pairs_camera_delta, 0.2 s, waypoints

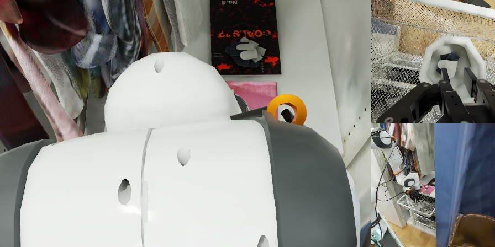R 58 175 947, 2 57 82, -98 16 -9, 26. Camera 869, -2 -44 -90

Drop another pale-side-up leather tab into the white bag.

position x=-1 y=-12 z=-24 rotation rx=+0.1 ry=+0.0 rz=+0.1 grip=+22
